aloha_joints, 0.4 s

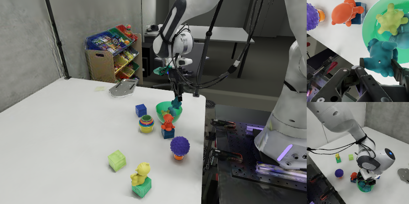R joints -1 30 -32 -124 26 127 103, 397 -237 158, -23 26 -94, 40 -85 -34, 50. Camera 326 550 640, 21 -81 -54, -97 -26 0
[-0.018, 0.525, -0.553, -2.171, 0.454, 2.209, 1.791, 0.57]

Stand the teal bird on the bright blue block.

[0.042, 0.635, -0.540, -1.949, 0.341, 2.124, 1.884, 0.12]
